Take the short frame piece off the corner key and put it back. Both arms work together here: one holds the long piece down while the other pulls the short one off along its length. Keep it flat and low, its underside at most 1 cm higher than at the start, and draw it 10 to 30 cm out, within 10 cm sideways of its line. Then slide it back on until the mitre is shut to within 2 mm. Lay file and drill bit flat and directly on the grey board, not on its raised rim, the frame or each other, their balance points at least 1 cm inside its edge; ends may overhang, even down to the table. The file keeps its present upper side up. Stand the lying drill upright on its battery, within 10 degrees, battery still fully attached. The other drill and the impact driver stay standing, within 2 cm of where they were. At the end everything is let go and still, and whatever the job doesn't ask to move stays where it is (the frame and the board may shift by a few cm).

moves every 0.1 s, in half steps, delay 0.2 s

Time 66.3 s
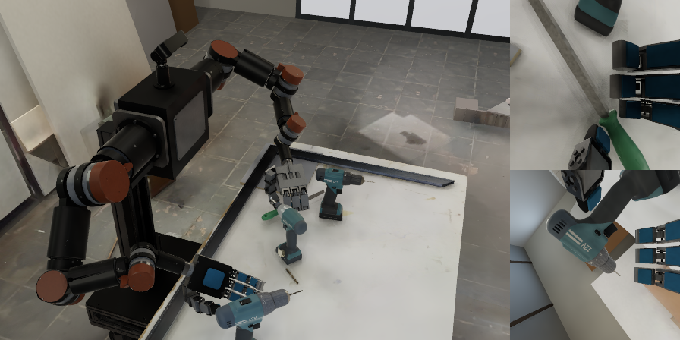C534 R487789501544460420411493455074e367775506 L530816640505600508561503420010e533752758

L503502526500506500500
L504500528500506500500
L504500528500506500500
L504500528500506500500
L504500528500506500500
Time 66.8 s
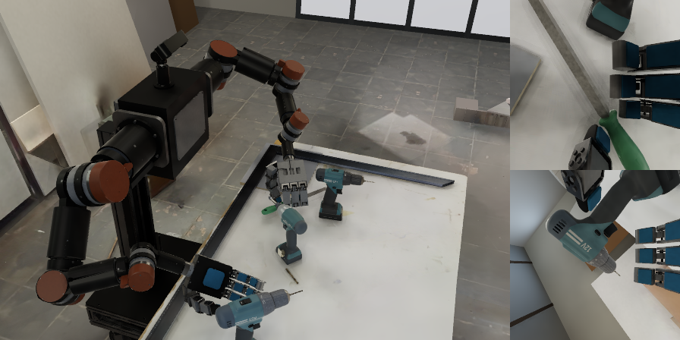C534 R487789501544460420411493455074e367775506 L531816647505600507556503417010e535749764

L504500528500506500500
L504500528502506499500
L503500526500506500500
L503500526499506498500
L504502528500506500500
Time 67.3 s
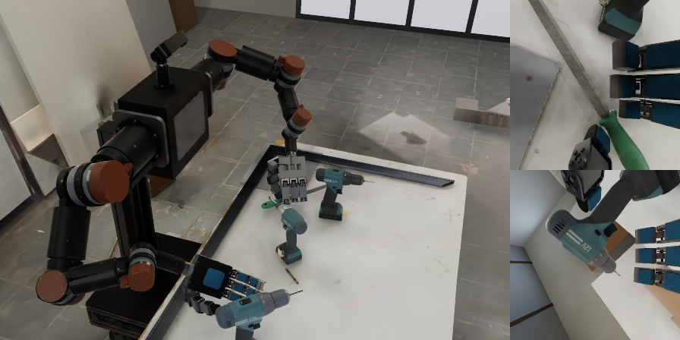C534 R487789501544460420411493455074e367775506 L532816655506600507551503414010e537746769

L504500528
L504500528500504500500
L501500527500506500500
L503500526502504499500
L503500526500504500500
